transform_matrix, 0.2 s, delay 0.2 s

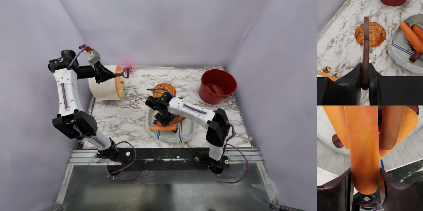R 184 13 118, 13 -11 -99, -71 -71 -2, 37. L 344 289 352, 48 -84 -26, -87 -49 -2, 10. Camera -110 16 853, 49 3 -87, 7 -100 0
right matrix: 0.697 -0.705 0.131 0.184 -0.697 -0.709 -0.107 0.013 0.168 -0.016 -0.986 0.118; gripper: 0.037
left matrix: 0.115 -0.871 0.477 0.344 -0.236 -0.491 -0.839 0.289 0.965 -0.016 -0.262 0.352; gripper: 0.010

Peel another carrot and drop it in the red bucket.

right matrix: 0.845 -0.390 0.365 0.229 -0.326 -0.918 -0.227 -0.003 0.423 0.073 -0.903 0.171; gripper: 0.000
left matrix: 0.114 -0.871 0.478 0.344 -0.238 -0.491 -0.838 0.290 0.965 -0.018 -0.263 0.352; gripper: 0.000
